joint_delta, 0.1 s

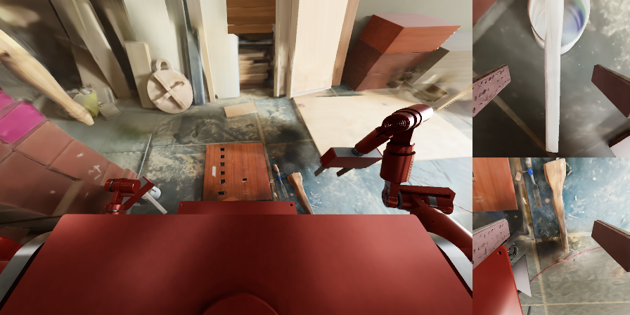R joints 140 -59 -101 -101 50 141 26, 372 -410 385, 0 1 -100, -1 -100 -1, 94. L joints -76 -86 90 -114 6 93 -55, 330 526 154, 12 17 -98, 81 -58 0, 94. Torso joints 160. Base. Camera 115 2 928, 53 0 -85, 0 -100 0

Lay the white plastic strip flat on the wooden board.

L500500500500500500500493 B500500500
